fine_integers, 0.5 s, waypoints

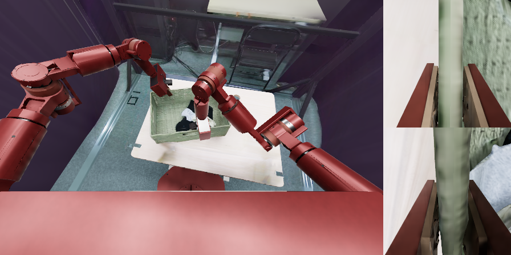R 337 -54 132, 1 -8 -100, 99 14 0, 9. L 570 119 132, 4 -37 -93, -99 -13 1, 10. Base. Head 0 64. Camera 80 -2 701, 44 0 -90, 0 -100 0
33708,-5371,13166,20240,23216,-906,915,56998,11927,13198,21471,-18813,4135,1021,0,0,0,2,11189

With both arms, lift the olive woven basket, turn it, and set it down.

33727,-5379,13144,20207,23236,-903,0,56990,11917,13194,21482,-18799,4133,0,472,1025,504,0,11190
